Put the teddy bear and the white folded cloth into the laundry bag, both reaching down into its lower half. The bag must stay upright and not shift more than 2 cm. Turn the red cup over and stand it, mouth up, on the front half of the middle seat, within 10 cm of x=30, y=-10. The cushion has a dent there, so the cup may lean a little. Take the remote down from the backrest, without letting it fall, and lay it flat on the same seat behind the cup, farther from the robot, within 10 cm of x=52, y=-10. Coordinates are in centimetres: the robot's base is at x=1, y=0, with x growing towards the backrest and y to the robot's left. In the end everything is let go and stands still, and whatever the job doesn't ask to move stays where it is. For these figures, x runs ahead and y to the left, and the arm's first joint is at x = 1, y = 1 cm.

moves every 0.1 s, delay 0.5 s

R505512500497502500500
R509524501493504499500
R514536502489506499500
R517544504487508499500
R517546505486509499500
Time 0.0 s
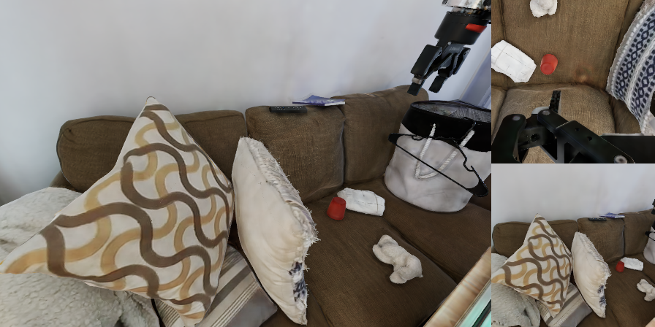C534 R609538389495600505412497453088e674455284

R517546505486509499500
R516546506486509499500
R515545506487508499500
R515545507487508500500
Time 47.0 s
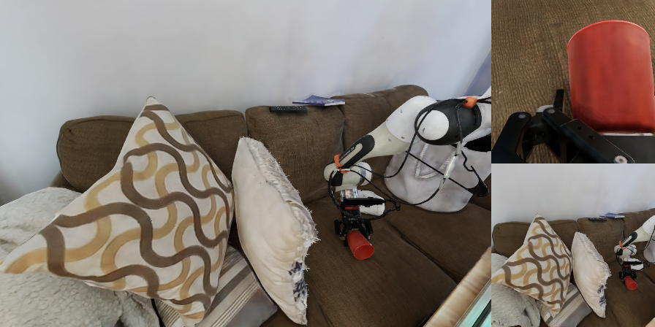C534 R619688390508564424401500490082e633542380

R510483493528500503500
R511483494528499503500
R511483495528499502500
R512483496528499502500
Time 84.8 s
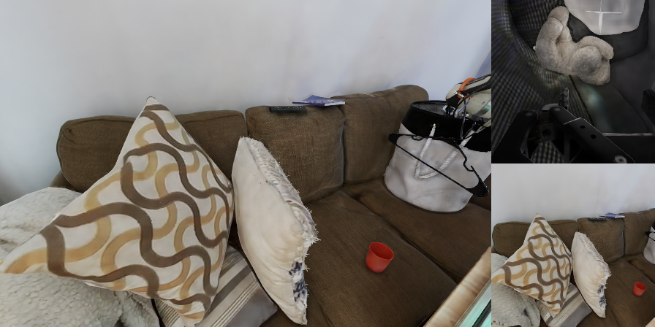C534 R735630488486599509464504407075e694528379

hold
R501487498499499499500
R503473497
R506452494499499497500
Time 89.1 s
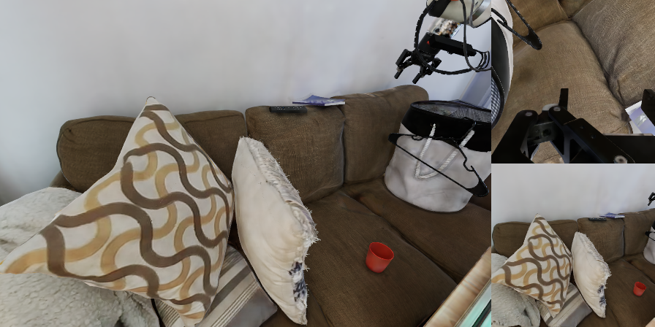C534 R661552491484597519402482510075e659472359

R466506509500519508500
R464506510500520508500
R462507510500521509500
R467506510500519508500
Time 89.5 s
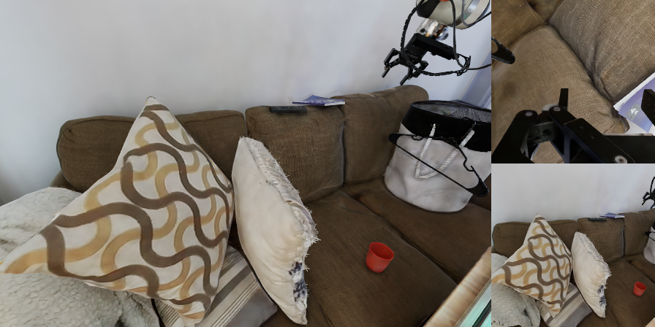C534 R648554493478595521408472528075e656473360

R465507510499520509500
R463508510499521509500
R468507510499519508500
R465509511499519509500
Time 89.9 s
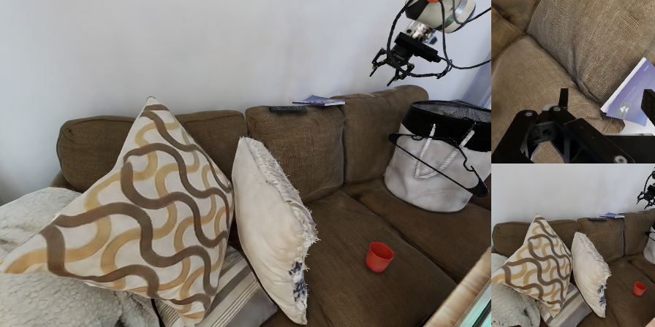C534 R636555495472593524417464543075e653475361

R463510511498520510500
R469510511498518509500
R467512512498519509514
R465515513497520511514
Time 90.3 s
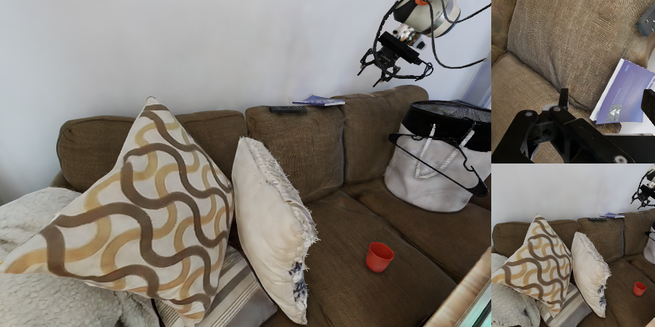C534 R624556497468591527429458556075e649476362

R470513512497518509511
R468517513496518510500
R466519514496519511500
R471517513497517510500
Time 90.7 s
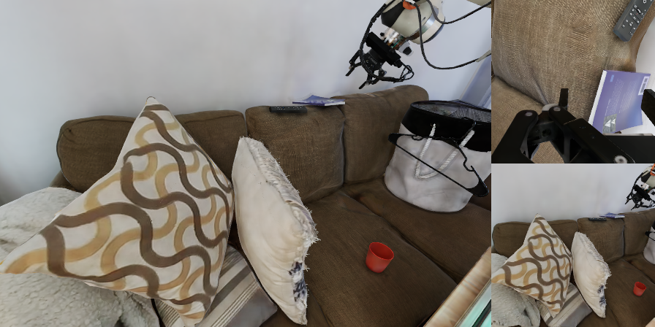C534 R612559499463588530443453567077e646478363

R470520513496518511500
R468522513495519512500
R472519512495517510500
R470521513495517511500
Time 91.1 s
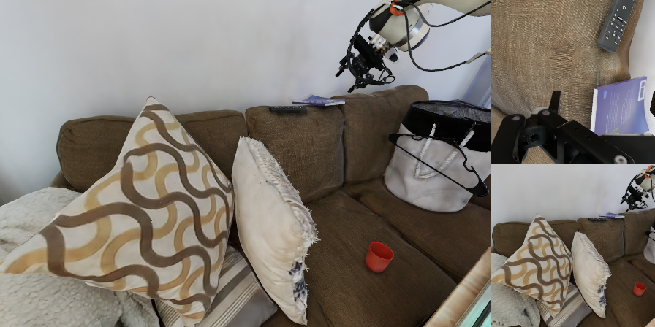C534 R601563501458585531459451577088e643482365

R467522514495518512500
R472519513496517510500
R474519513496516509500
R477517512496515508500
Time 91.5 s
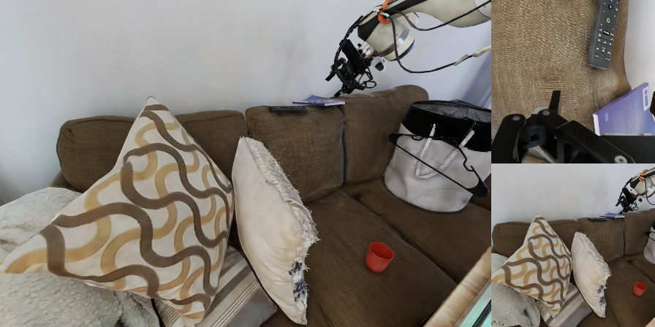C534 R591570503453582533476452584088e640487368

R479515511497514508500
R482513511497513507500
R488509509498511505500
R490507508498509504500
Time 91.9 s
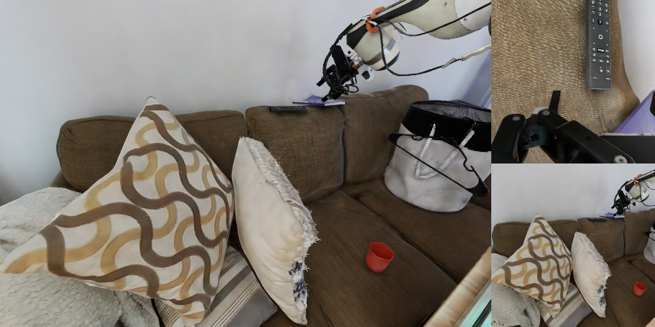C534 R583575505449579534490455589088e637492371

R492506508499509504500
R492505507499508504500
R493506507499508503500
R493507506499508503500
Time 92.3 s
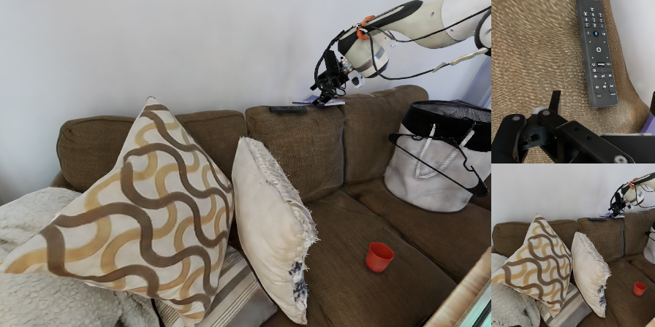C534 R575580506446576536503459591088e635497373

R493507506499508503500
R494506506499507502500
R497504505500506501500
R499502505500506501500
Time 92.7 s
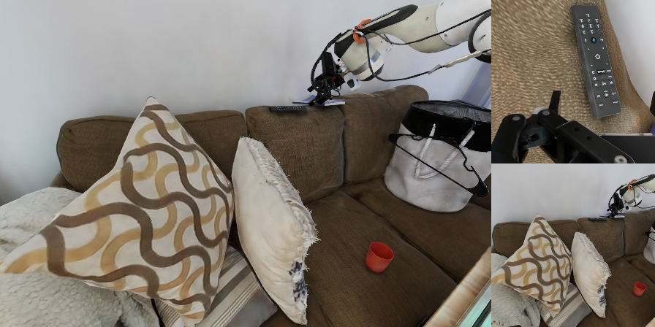C534 R573581507445574537509461592088e634499373

R501501504500505500500
R501501504500505500500
R501501504500505500500
R501501503500504500500
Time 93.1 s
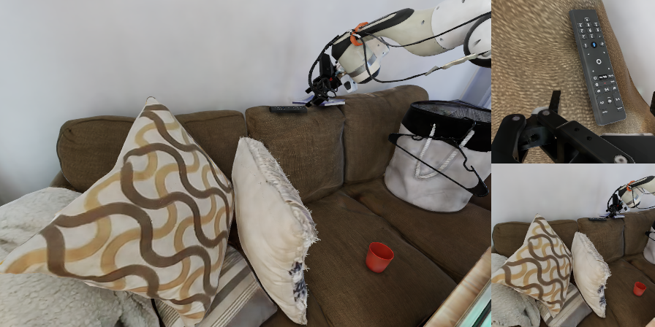C534 R570583508444574538512462592088e633501374

R501502501
hold
hold
hold
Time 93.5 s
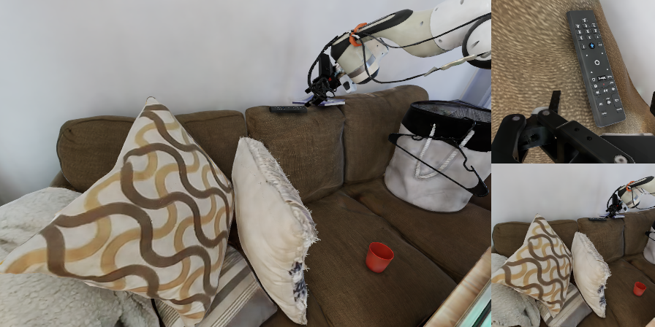C534 R570582509444573539515462591088e633502374

hold
hold
hold
hold
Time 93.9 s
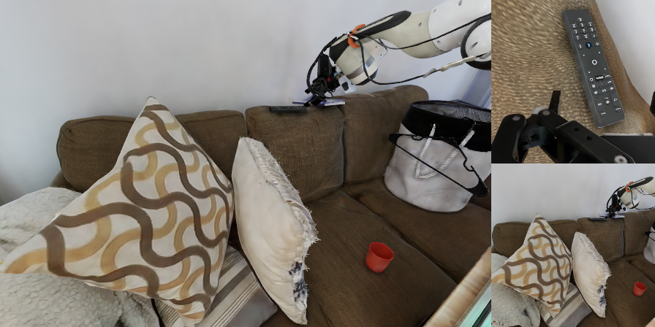C534 R570583509445573541517462591088e632502374

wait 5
R495503501
R490507504500500501500
R483512509501501502500
R476517514501502503500
R473520518501503503500
R471521521502503504500
R475521521502503503500
R479520521502502503500
R484518519502502502500
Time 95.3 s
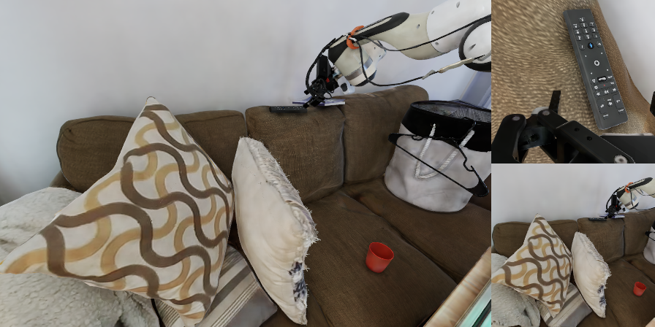C534 R569584509445573540517463591088e632504375

R488517518
R490515515
R492513512
R493510509
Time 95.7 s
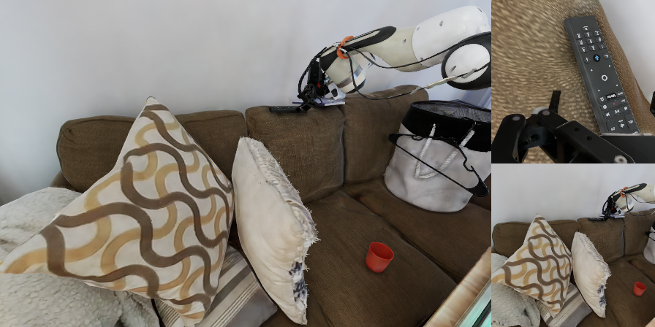C534 R562591512444572541520464591088e629513377

R494508507
R496504505
R497502504
R497501503
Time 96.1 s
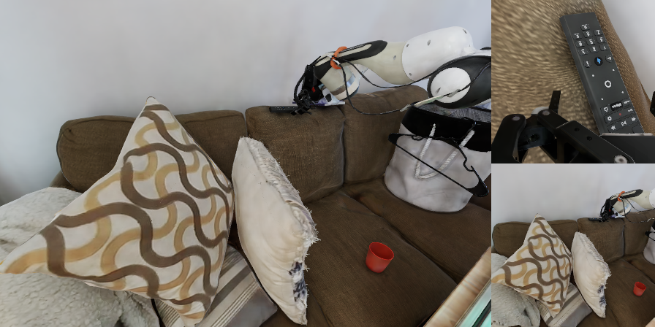C534 R559596515444571543522463590088e628523378

R498500502
R498501501
R498501501
R499501500499499500460
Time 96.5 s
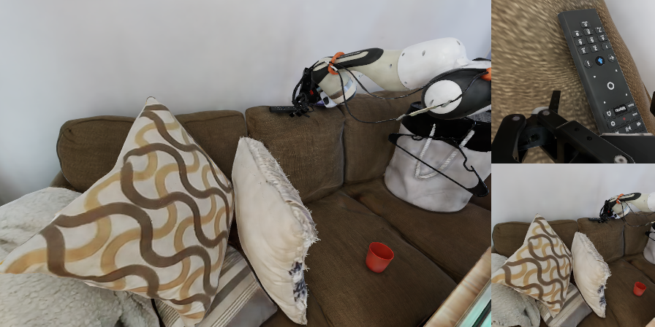C534 R558598516444570544522462590088e628529379

R499501500499499500460
R500501500500500500460
R500500501500500500460
R501500500500500500460
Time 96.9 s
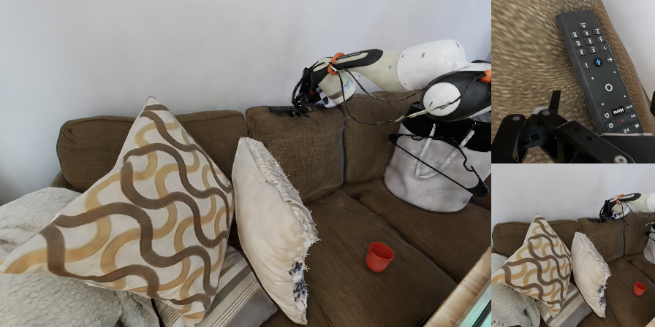C534 R558598517444570544522462590088e628530379

R501501500500500500460
R501502499500500500460
R501502499500500500460
R501502499500500500460
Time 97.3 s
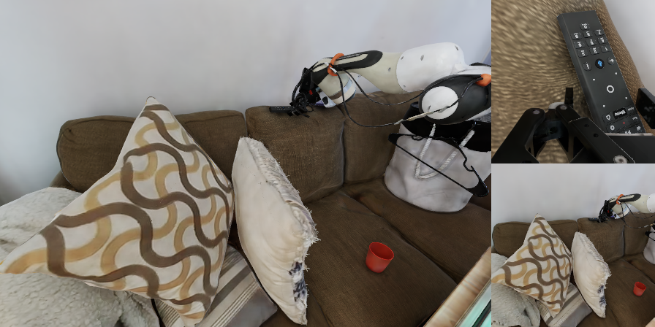C534 R557598517444570544522462590056e628532379

R501502499
R501502499
R501502499
R501502499
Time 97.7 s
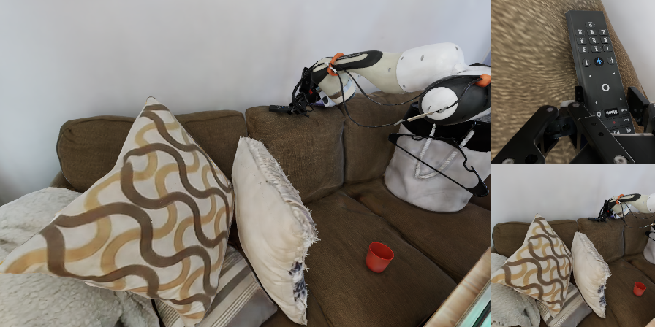C534 R557598517444570544522462590048e628532379

R502497497
R504492495
R508483488
R511474482
R516463473
R518452466
R518450462
R518453460
R514465467
